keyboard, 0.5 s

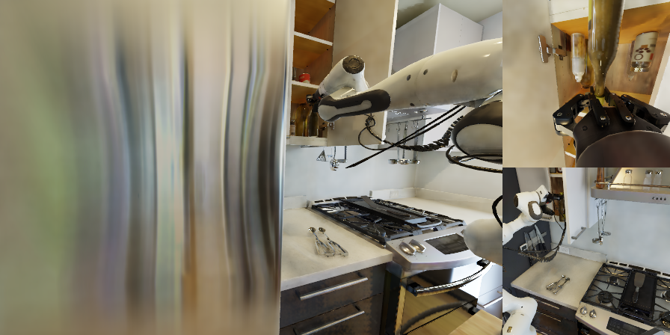R 338 -281 891, 1 7 100, -100 0 1, 26. Camera 444, 0 9 100, 100 -2 0

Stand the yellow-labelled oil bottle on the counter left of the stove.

> d11 f52 s11 e6 x26
